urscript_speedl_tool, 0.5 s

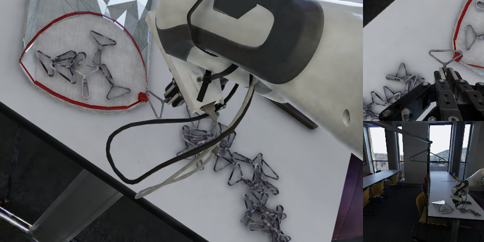R 318 615 439, 1 100 3, -50 -2 87, 9. Camera 696, 41 76 50, 88 -47 0

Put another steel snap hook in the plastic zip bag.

speedl(in_tool([0.069, 0.071, 0.042, -0.05, 0.00, 0.57]), a=5)
rq_move(254)
